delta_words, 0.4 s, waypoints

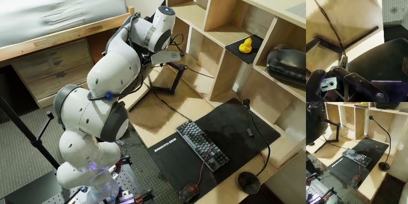R -1 672 835, -16 97 20, -94 -8 -34, 88. Camera 1139, 0 75 66, 100 0 0

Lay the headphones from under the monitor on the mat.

R left 86 up 134 away 75 tipaway 5 ccw 5 tipright 14
